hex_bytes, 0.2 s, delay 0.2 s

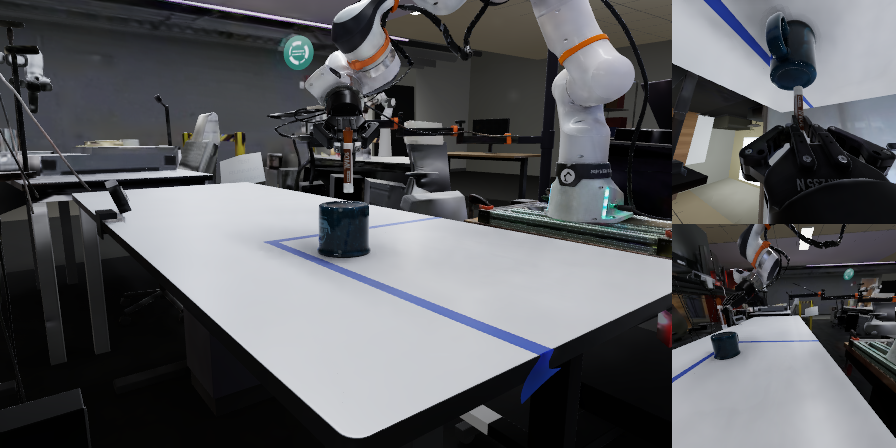R 22 33 876, 3 60 -80, 100 0 3, 17. Camera 218, 0 19 98, 100 1 0

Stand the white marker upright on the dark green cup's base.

7F87FE7FE800800800FF9
